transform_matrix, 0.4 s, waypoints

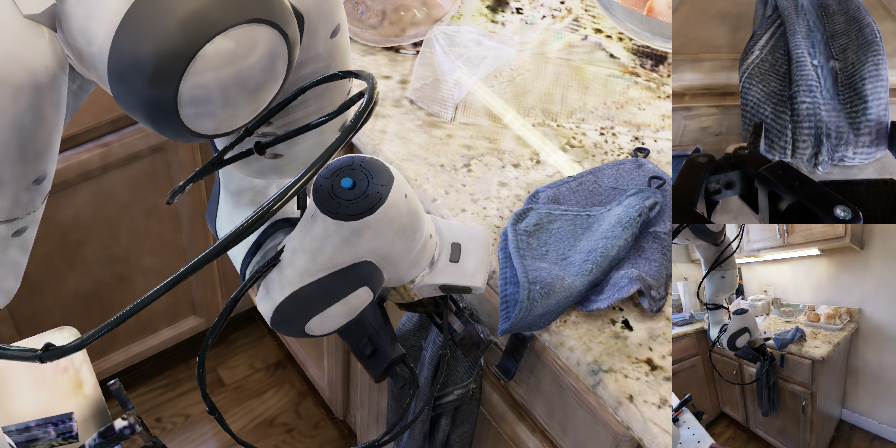R 524 95 -119, 43 9 -90, -11 99 5, 88. Camera 114 -431 755, 30 60 -74, 89 -45 0
matrix: -0.899 -0.105 0.426 0.524 -0.075 0.993 0.086 0.095 -0.432 0.045 -0.901 -0.119; gripper: 0.088

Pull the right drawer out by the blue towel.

matrix: -0.896 -0.112 0.429 0.526 -0.083 0.993 0.087 0.095 -0.436 0.042 -0.899 -0.120
